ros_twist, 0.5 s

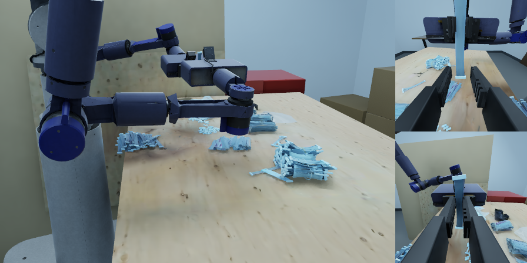R 366 -28 229, 9 99 8, 100 -9 -1, 8. L 366 1 187, -7 -98 -18, -100 7 0, 23. Camera -4 -915 365, 36 87 -33, 93 -38 0

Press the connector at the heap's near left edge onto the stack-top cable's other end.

right_twist: {linear: {x: 0.000, y: 0.000, z: 0.000}, angular: {x: 0.00, y: 0.00, z: 0.00}}
right_gripper: {position: 0.003}
left_twist: {linear: {x: 0.004, y: 0.038, z: 0.000}, angular: {x: 0.00, y: 0.00, z: 0.00}}
left_gripper: {position: 0.023}
